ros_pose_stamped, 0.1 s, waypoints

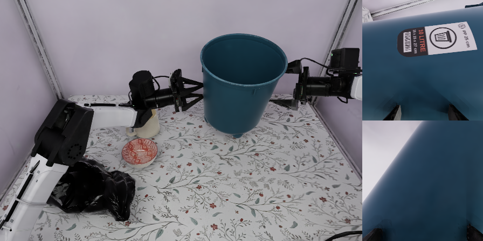R 486 -278 241, 43 87 -25, -69 14 -71, 94. L 500 -40 212, 15 -98 10, -26 6 96, 52. Camera -172 4 651, 77 2 -64, 1 -100 -1
right_pose: {position: {x: 0.4858, y: -0.2776, z: 0.2414}, orientation: {x: -0.648, y: 0.452, z: 0.088, w: 0.606}}
right_gripper: {position: 0.0942}
left_pose: {position: {x: 0.5000, y: -0.0404, z: 0.2117}, orientation: {x: 0.670, y: -0.032, z: 0.150, w: 0.726}}
left_gripper: {position: 0.0521}

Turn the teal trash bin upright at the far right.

right_pose: {position: {x: 0.4836, y: -0.2493, z: 0.2439}, orientation: {x: -0.629, y: 0.497, z: 0.212, w: 0.559}}
left_pose: {position: {x: 0.5001, y: -0.0532, z: 0.2454}, orientation: {x: 0.673, y: 0.047, z: 0.108, w: 0.730}}
left_gripper: {position: 0.0518}
